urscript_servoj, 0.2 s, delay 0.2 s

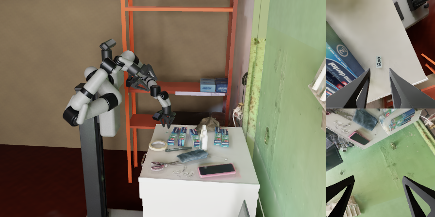R joints 43 72 127 -140 30 -39 -90, 278 -246 394, 78 1 -62, 28 88 37, 89. L joints -35 47 -67 -137 -53 41 -92, 321 47 45, 0 1 -100, -85 53 1, 35. Camera 511 -1747 819, -11 93 -34, 99 12 0
servoj([0.7524, 1.2612, 2.2101, -2.4432, 0.5173, -0.6890, -1.5677]) # right
rq_move(2) # right
servoj([-0.6059, 0.8219, -1.1734, -2.3915, -0.9220, 0.7238, -1.6035]) # left
rq_move(156) # left

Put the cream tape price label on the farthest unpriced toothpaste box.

servoj([-0.6725, 0.8094, -1.2565, -2.3167, -0.8347, 0.7372, -1.4804]) # left
rq_move(154) # left
